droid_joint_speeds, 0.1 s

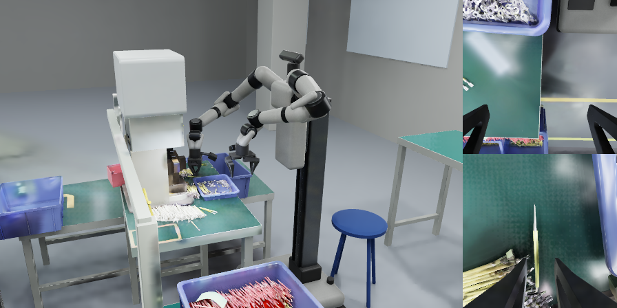R joints -35 43 -47 -95 -48 -34 -75, 438 -134 28, 0 0 -100, 34 94 0, 25. L joints -55 73 -73 -140 -7 58 -59, 310 191 139, 1 1 -100, -100 -3 -1, 89. Camera 881 1718 824, -30 -89 -34, -95 32 0

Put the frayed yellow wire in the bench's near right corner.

[0.03, 0.04, -0.04, -0.07, -0.03, 0.07, 0.01, 0.71, 0.00, 0.00, 0.00, 0.00, 0.00, 0.00, 0.00, 0.01]
